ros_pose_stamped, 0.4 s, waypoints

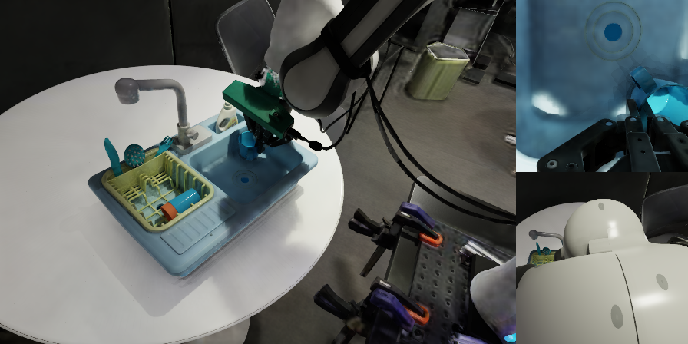R 549 -71 82, 16 -2 -99, 98 -12 16, 4. Camera 319 436 547, 29 -65 -70, -86 -49 10
pose: {position: {x: 0.5492, y: -0.0710, z: 0.0818}, orientation: {x: 0.747, y: 0.659, z: 0.056, w: 0.061}}
gripper: {position: 0.0036}

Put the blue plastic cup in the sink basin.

pose: {position: {x: 0.5493, y: -0.0711, z: 0.0819}, orientation: {x: 0.748, y: 0.660, z: 0.052, w: 0.056}}
gripper: {position: 0.0323}
